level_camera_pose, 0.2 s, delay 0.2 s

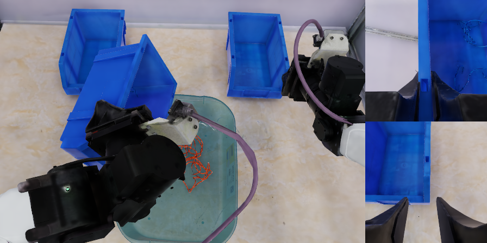R 287 579 455, -2 36 93, 100 6 0, 40. L -113 434 268, -12 18 98, 43 90 -11, 11. Camera 725, 3 87 49, 100 -3 0
R572645364498536593600506500040 L472609317488518598543590489011

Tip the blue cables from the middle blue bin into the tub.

R572645364498537593600506500040 L474609310480508598498600491000
